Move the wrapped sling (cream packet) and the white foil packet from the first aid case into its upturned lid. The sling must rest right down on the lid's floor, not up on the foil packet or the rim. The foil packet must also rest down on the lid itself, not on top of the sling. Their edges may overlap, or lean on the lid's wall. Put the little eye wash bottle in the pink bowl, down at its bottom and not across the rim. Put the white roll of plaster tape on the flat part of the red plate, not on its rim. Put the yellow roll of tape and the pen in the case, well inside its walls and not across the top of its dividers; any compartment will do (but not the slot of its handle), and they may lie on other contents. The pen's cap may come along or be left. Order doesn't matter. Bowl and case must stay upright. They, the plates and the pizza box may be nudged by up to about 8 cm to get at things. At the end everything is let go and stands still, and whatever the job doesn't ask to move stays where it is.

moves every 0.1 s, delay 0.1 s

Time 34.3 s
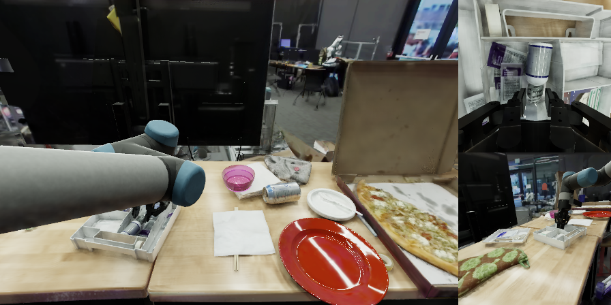C528 R438623371467594505407466516026

R498505499
R498505499
R498505499
R498504498
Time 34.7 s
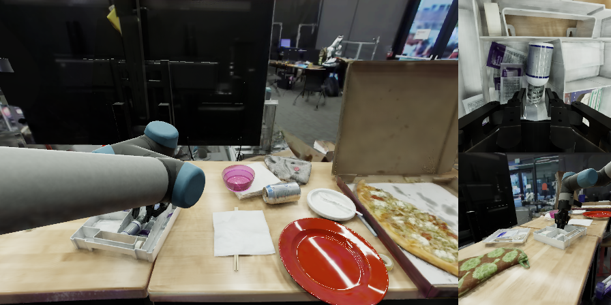C528 R438624371467594505407466516026

R498503498
R498502498
R498502499
R499502499
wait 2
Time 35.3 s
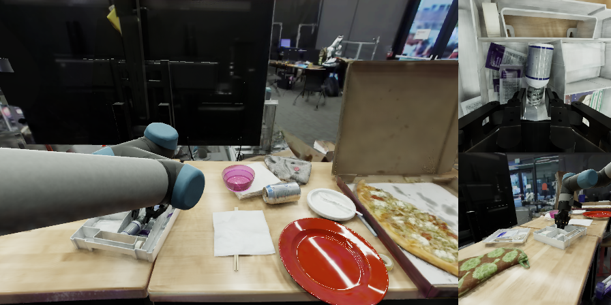C528 R437625371466594505407466517026

hold
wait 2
R500500500500500500474
R500500500500500500474
R500500500500500500474
